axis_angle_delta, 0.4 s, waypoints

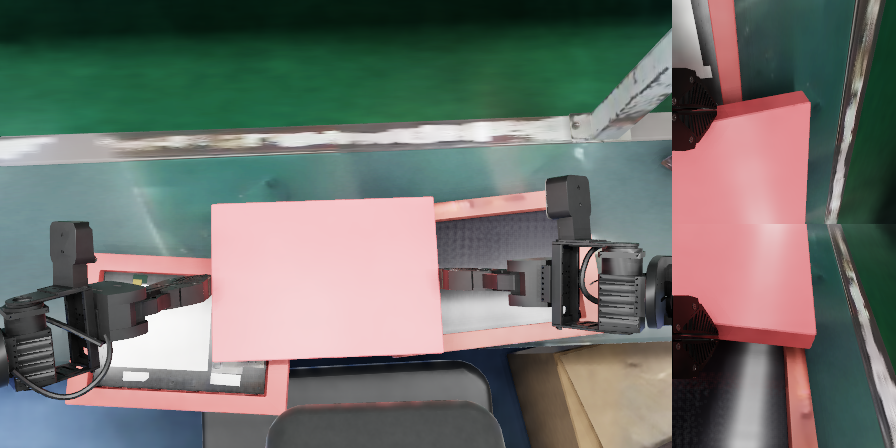R 263 -138 77, 14 64 -76, 11 -77 -63, 4. L 264 195 85, 25 -59 -77, -20 -81 55, 1. Camera 161 19 1034, 19 -1 -98, -4 -100 0

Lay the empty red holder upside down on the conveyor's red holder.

right position: -3.9 11.6 0.5; rotation: 0.70 -0.04 -0.71 3.0; gripper: 0.5
left position: -2.3 10.6 -0.1; rotation: -0.09 0.15 -0.98 2.3; gripper: 0.4
